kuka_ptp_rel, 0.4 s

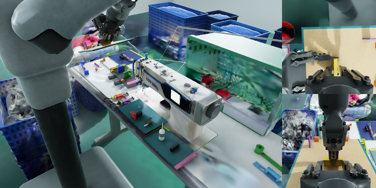R joints 68 56 -97 124 101 -25 -10, 325 101 334, 5 62 -79, 100 -4 3, 46. L joints 121 28 -99 -127 -7 -31 62, 326 105 341, 2 -38 -93, 5 93 -38, 21. Camera -124 -763 711, 50 65 -58, 80 -61 0

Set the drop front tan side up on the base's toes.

R: GRIP(0.0)
L: PTP_REL {A1 0.55, A2 0.37, A3 0.13, A4 0.03, A5 0.72, A6 0.33, A7 -0.53}
L: GRIP(20.6)
